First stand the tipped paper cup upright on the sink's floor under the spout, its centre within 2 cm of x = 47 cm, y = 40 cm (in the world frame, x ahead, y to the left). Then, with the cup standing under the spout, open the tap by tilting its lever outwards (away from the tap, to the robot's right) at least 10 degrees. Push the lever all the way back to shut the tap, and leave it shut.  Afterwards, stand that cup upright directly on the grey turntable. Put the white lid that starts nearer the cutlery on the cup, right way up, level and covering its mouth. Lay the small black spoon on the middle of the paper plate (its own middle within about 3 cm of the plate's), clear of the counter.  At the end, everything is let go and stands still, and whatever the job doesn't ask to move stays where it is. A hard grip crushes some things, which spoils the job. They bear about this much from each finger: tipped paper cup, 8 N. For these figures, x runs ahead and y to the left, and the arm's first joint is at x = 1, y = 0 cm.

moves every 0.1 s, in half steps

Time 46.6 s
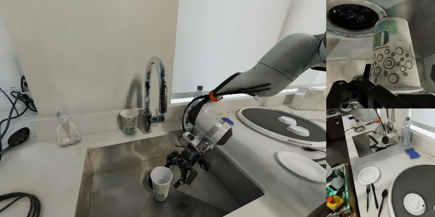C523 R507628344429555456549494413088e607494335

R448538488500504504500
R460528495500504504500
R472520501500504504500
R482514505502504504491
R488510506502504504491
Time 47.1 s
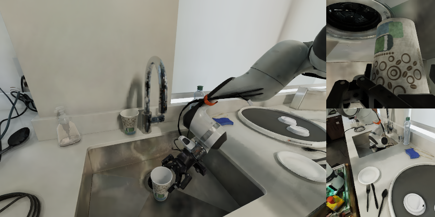C523 R503631343429555456549495413082e604498336

R488508504500504504493
R490508502
R494508500
R496506500
hold
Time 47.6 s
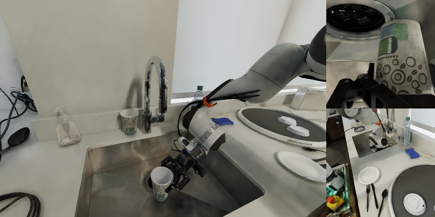C523 R501632343427554457548495412078e604500336

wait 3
R502486500
R502474500
R502460500
R504444498
R512416498e531436471
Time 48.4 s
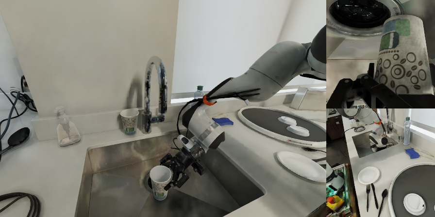C523 R500629345427554458548497412078e604498335

R522394495e541418459
R532388491
R542394489
R542422485496496496500
R539452479496496494500
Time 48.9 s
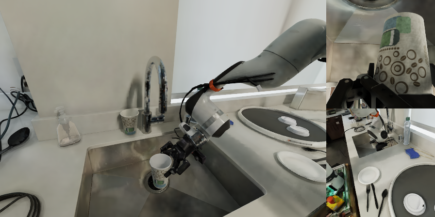C523 R500614347425554460546499411078e608489330

R535474477494496494500
R531484475494496496500
R527488477494496496500
R525486481494496496500
R522484485496496498500
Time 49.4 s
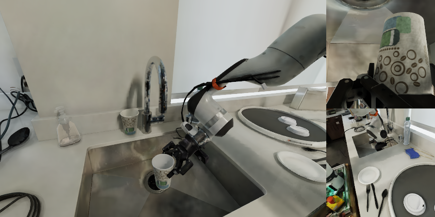C523 R503613345427554459547497412078e609487329

R514486492
R508490496
R502496498
hold
R496502500
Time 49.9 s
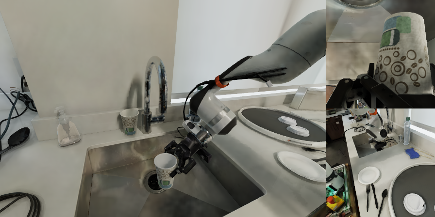C523 R504611344427554457548496412078e611484327

R496504502
R496504502
R496504502
R496504502
R496504502
R496504502
R496504502
R500480504
R504458506
R510416510500502500500
R518380513
R528352515502504498500
R540338511
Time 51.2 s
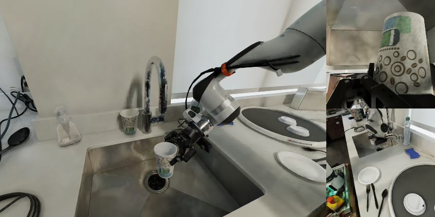C523 R504596347426552458547496412078e614477321

R554340508504504496500
R564344510504504496500
R587364521504504496500
R603380533502506496500
R611414539502506496500
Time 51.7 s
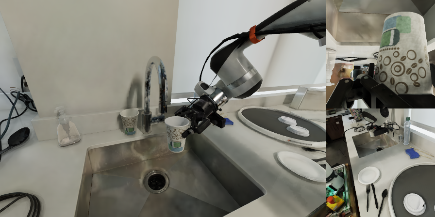C523 R514570353426553460546497411078e622465304

R611442543
R603462539
R573478524
R569486526
R571488530502502500500
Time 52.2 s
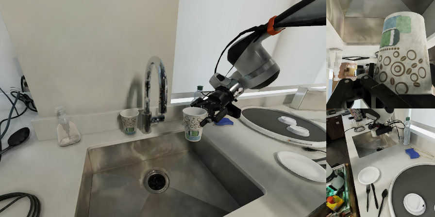C523 R530565360426554461544496410078e627462299

R581488538
R567488532
R569488534
R571486536
R579486544504500504500
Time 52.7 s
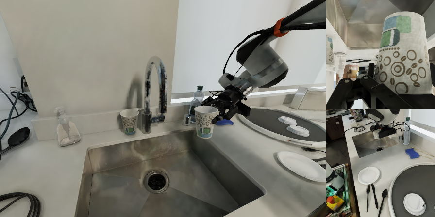C523 R543565366426555462543495410078e629462299

R561484536504500504500
R563482542506500506500
R565484544506500504500
R576484552506500504500
R557484542504500504500
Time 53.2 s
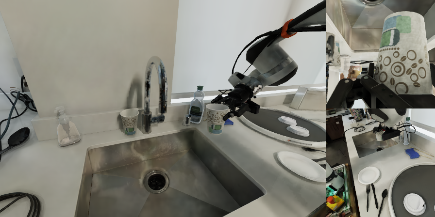C523 R556564373425555463541495409078e632462300

R561486546504500506500
R563488548504498506500
R574490556504498506500
R555492548504498506500
R560494552504498506500
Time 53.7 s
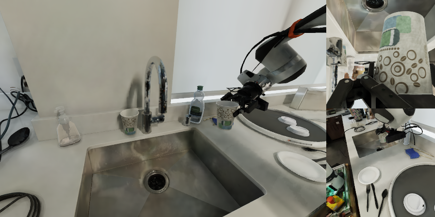C523 R568562380425556465540496408078e635463302

R562494554504498506500
R572494560504496506500
R557494550504498506500
R562494552504498506500
R564494554504498506500
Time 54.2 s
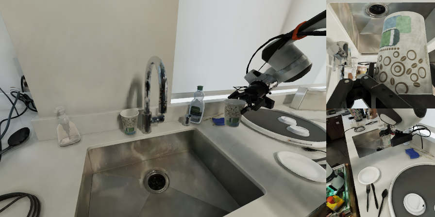C523 R580562386424556466539496408078e638464306

R574494560504496506500
R557494550504496506500
R562494554504498506500
R566496556504498506500
R576496560504498506500
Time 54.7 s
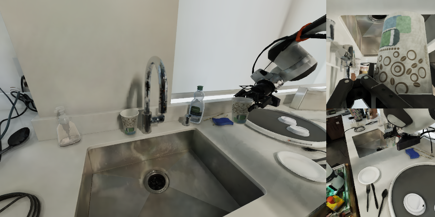C523 R593561394424556467538497408078e642467311

R559496550504496506500
R562496554504496506500
R566496556504496506500
R576496562504498506500
R560496552504498506500
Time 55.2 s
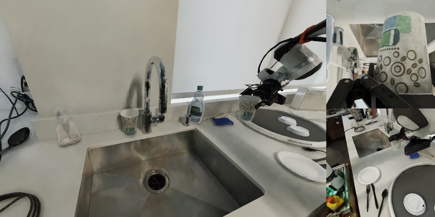C523 R604561400424556467537497407078e645470316

R564498554504498506500
R568498556504496504500
R578498562504496504500
R562498552504496504500
R566498556504496506500
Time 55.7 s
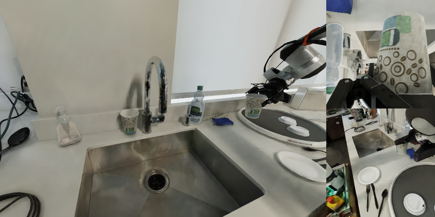C523 R617560408423555468536497407078e650475322

R568500558504496506500
R578498564506496506500
R562500552506498504500
R566508554506498504500
R570516554504496504500
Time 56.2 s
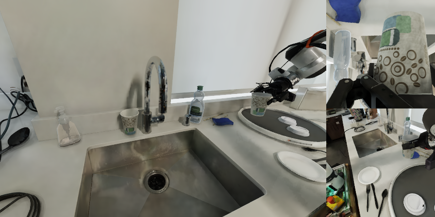C523 R628560414422555469535497406078e655480327

R580520558504496504500
R561518550504496504500
R557536546504496504500
R555552542504496504500
R555560540504494504500
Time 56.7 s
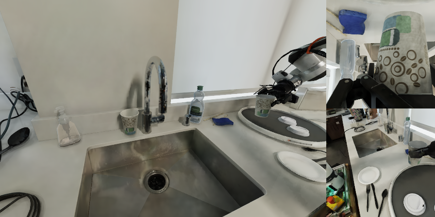C523 R639564420422555470535497406078e660489334

R543548535506494504500
R535548531506494504500
R529546527506494504500
R525542523506494504500
R519534519506496504500
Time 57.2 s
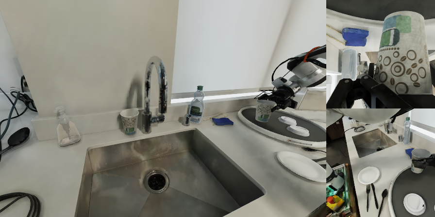C523 R646574424422555469535497406078e664498339

R514532516506496504500
R510528514506496504500
R506526512506496504500
R504524512506496502500
R508522510508496502500
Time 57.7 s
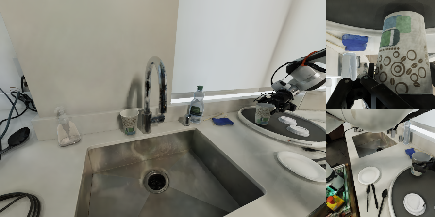C523 R647578424422554468535496407078e665501340

R512520510508496502500
R516520508508496502500
R514518510508498502500
R510514510508498502500
R506510512508498502500
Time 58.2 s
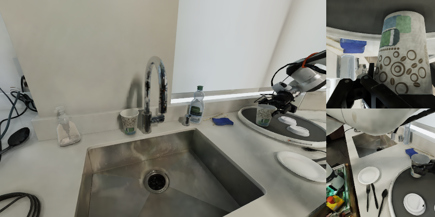C523 R649579423422554468536497407078e666502341

R504510512508498502500
R502508512508498502500
R502508512508498502500
R502508512506498502500
R502508512
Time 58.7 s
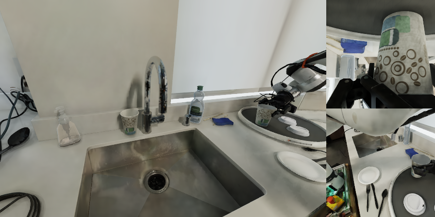C523 R649580424422554468537499407078e666502341

R502506510
R500504506
R498500504
R498496502
R498496500
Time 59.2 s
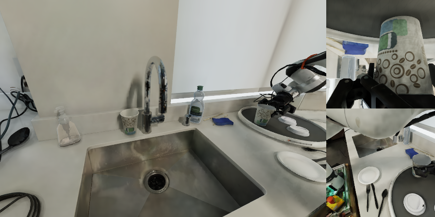C523 R649581425422555469537500407078e666504341

R498496500
R496496498
R496496498
R496498498
R496498498
R496498498
R498498498
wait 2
R498498496498500500509
R498498496498500500509
R500500498500500500507
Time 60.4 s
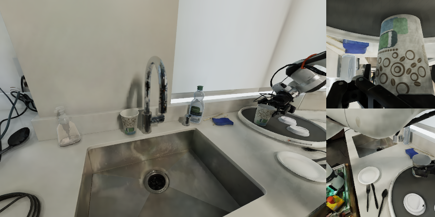C523 R649581425422554469537500407088e666504341

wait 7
R512496504502500496500
R526494509502500492500
R542484515504500490500
R555472522504500490500
R565456522502500488500
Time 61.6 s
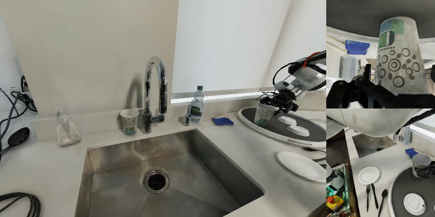C523 R653578426423557471536501407087e666504341

R571446522500500488500
R570460508499502476500
R566478492499506464500
R557492476499508454500
R547494467498510448500
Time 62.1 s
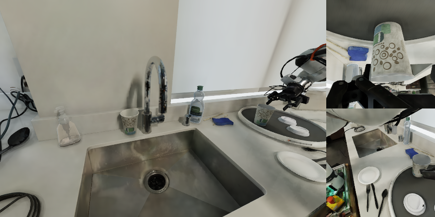C523 R664572427430566473533497406087e667502340

R541496453498510446500
R538498441498510444500
R544514427498512444500
R550528417498512446500
R553542408500512448500
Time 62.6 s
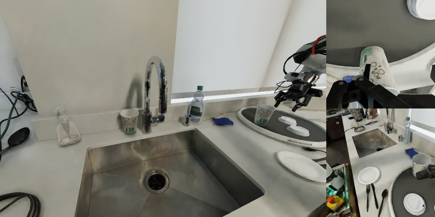C523 R674574420456587477522486404087e657485331

R553546408501512450500
R538536425501508462500
R526534437501506470500
R519534453501504474500
R519536463501502476500
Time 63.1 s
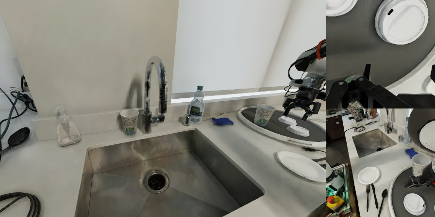C523 R681582409472593478513481403087e652476323

R515532472501500480500
R511522480502500484500
R508516488502498486500
R506514492502498488500
R506512496502498490500
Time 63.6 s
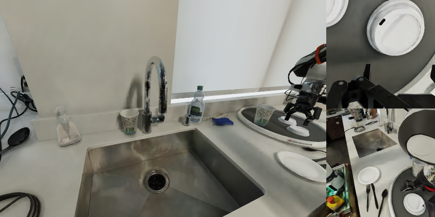C523 R682587406476595478511480403087e651475322

R506514498502498492500
R506514500502498492500
R506516502502496492500
R506512502502496492500
R506508504502496492500
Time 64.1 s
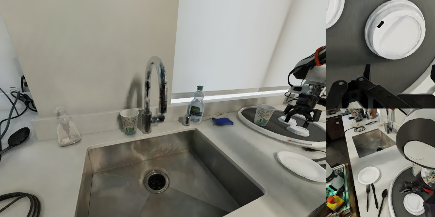C523 R682589405476595478510480403087e651475322

R506504506502496492500
R506502506502496492500
R506502506502496492500
R506502506502496492500
R504502504502498494500
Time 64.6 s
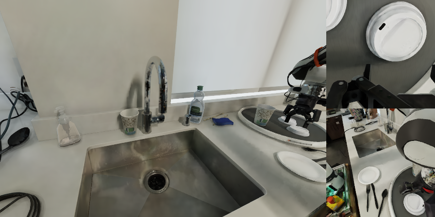C523 R683590406479595479511481403087e651475322

hold
hold
hold
R498496498
R496496500
R498496498
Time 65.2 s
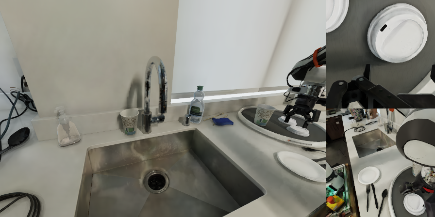C523 R683590406480596479511481402087e651475322

hold
hold
hold
hold
hold
hold
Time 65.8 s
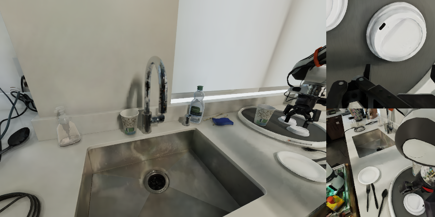C523 R683590406480596479511481402087e651474321

hold
hold
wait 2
R500510502
R500520502
R502530502
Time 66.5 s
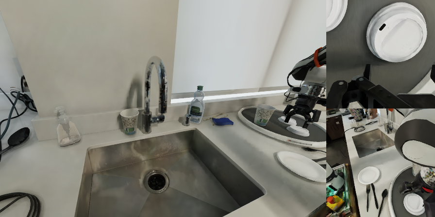C523 R683590406480596479511481402087e651474321

R502536502
R502532504
R506530506
R510528508
R510524508
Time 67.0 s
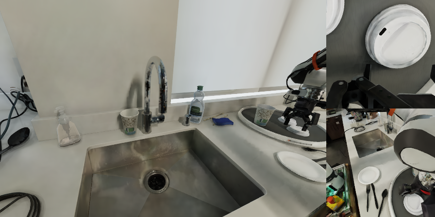C523 R683594405480596479510481402087e651475322

R512520508
R512518510
R514516510
R514516512
R516516512
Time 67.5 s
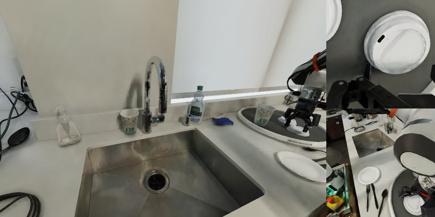C523 R685595405480596479509481402087e652475322

R516516514
R514514514
R512512516
R508512516
R508510516
R508510516
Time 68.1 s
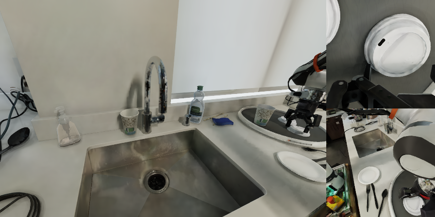C523 R686596404480596479509481402087e652476323

R508510516
R506510516
R504508512
R502504508
hold
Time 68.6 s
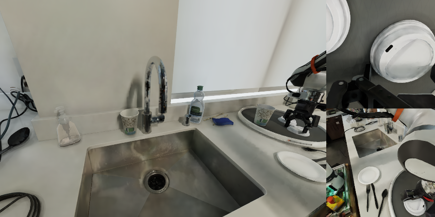C523 R687598407481596479511481402087e653478325

R496496498
R496496496
R496496494
R498496494
R498496496
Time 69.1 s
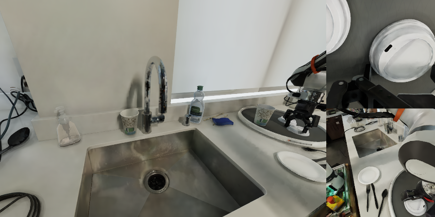C523 R687598407480596479511481402087e653478325

R498496498
R498496498
R498496498
R498498498
R498498498500498500486
R498498498500498500486
R498498498500500500489
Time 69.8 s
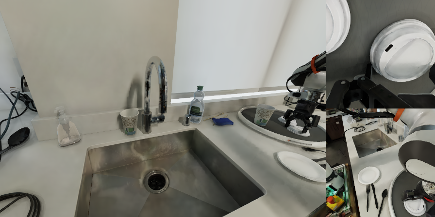C523 R687598407480596479511481402084e653478325

R498498498500500500490
R498498498500500500490
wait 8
R498484498
R498468498
R500436498
R500410500
R502378502
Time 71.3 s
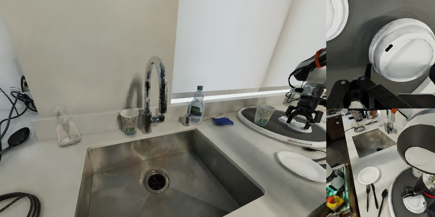C523 R686589406478595479512481402084e652475322

R506356504
R494348510
R484350516498502494490
R461392527496502492490
R443434536496502490490
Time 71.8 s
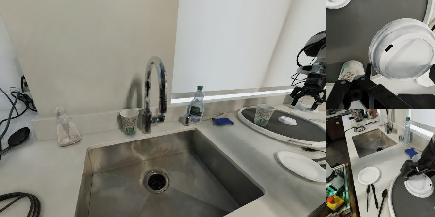C523 R680562408476595481513484402084e650470314

R433470542496502490490
R453494535494502490490
R451502535496502492490
R449504539496502492490
R437506548496504492490
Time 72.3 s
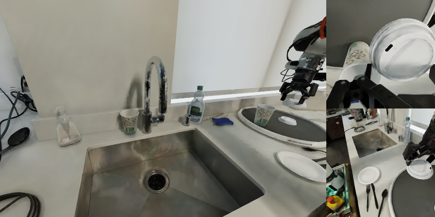C523 R669559412477595480513483402084e646469314

R451508543496504492490
R447508550498504494490
R443510552498504494490
R438510556498504494490
R447510552498504496490
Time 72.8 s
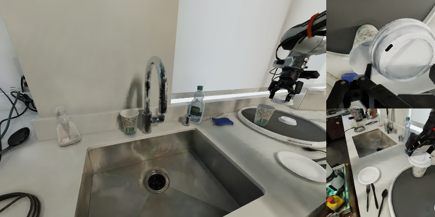C523 R654559417479596479514482403084e643470317

R453518549
R461524545
R467526543498506498490
R471526541498506498490
R477524539500506496490
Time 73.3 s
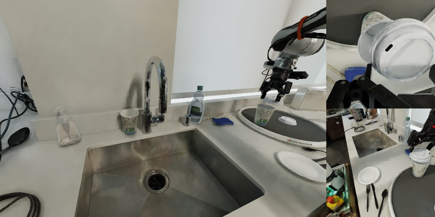C523 R647561421479595478514481403084e642472320

R487526536
R493528532
R499530532
R501532530
R501534530
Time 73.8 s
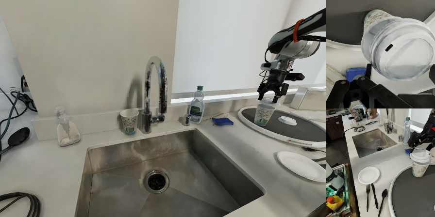C523 R645563422479595478513480403084e641473321

R499530528
R499526526
R499520524
R499516524
R499514524
